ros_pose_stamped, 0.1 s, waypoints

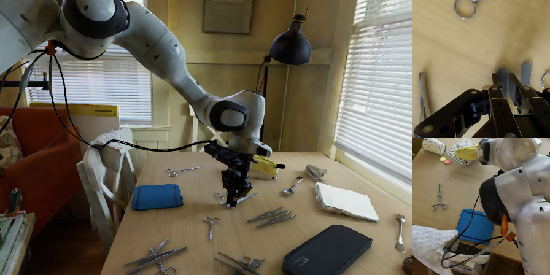R 659 34 19, -16 -2 -99, -8 100 -1, 12. Camera 252 -579 432, 43 86 -27, 90 -44 3
pose: {position: {x: 0.6588, y: 0.0344, z: 0.0187}, orientation: {x: 0.041, y: -0.996, z: 0.007, w: 0.081}}
gripper: {position: 0.0120}

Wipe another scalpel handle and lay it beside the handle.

pose: {position: {x: 0.6615, y: 0.0346, z: 0.0163}, orientation: {x: 0.040, y: -0.996, z: 0.003, w: 0.078}}
gripper: {position: 0.0000}
